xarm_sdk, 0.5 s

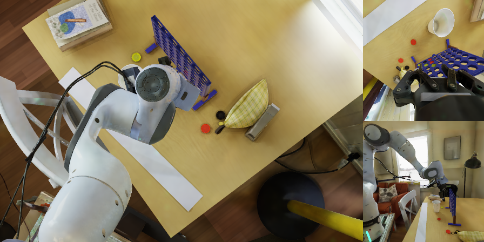R 597 68 204, 25 2 -97, 69 69 20, 67. Camera 400 -70 1266, 10 6 -99, 49 -87 0
arm.set_servo_cartesian([596.9, 67.6, 203.5, 168.4, 9.3, 133.1])
arm.set_gripper_position(646)

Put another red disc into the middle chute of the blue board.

arm.set_servo_cartesian([557.4, 67.6, 140.6, 167.7, -12.6, 120.3])
arm.set_gripper_position(641)
